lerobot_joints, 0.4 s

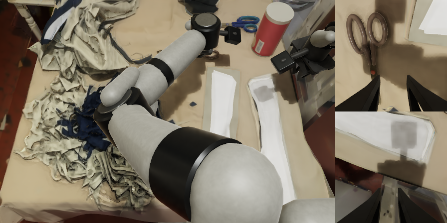R joints -63 51 -70 -107 -11 27 -71, 441 -164 123, 0 0 -100, 95 31 0, 21. L joints -44 24 -49 -85 -32 36 -68, 570 90 72, 22 -8 -97, -97 6 -22, 33. Camera 7 222 755, 46 -4 -89, -4 -100 2
{"right_j1.pos": -62.9, "right_j2.pos": 51.5, "right_j3.pos": -70.3, "right_j4.pos": -106.5, "right_j5.pos": -11.3, "right_j6.pos": 27.1, "right_j7.pos": -71.2, "right_grip.pos": 23, "left_j1.pos": -43.7, "left_j2.pos": 24.3, "left_j3.pos": -48.9, "left_j4.pos": -84.8, "left_j5.pos": -32.3, "left_j6.pos": 36.5, "left_j7.pos": -68.2, "left_grip.pos": 36}

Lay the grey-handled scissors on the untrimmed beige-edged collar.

{"right_j1.pos": -62.9, "right_j2.pos": 51.5, "right_j3.pos": -70.3, "right_j4.pos": -106.5, "right_j5.pos": -11.3, "right_j6.pos": 27.1, "right_j7.pos": -71.2, "right_grip.pos": 25, "left_j1.pos": -45.1, "left_j2.pos": 11.8, "left_j3.pos": -40.1, "left_j4.pos": -64.3, "left_j5.pos": -37.5, "left_j6.pos": 30.8, "left_j7.pos": -66.8, "left_grip.pos": 38}
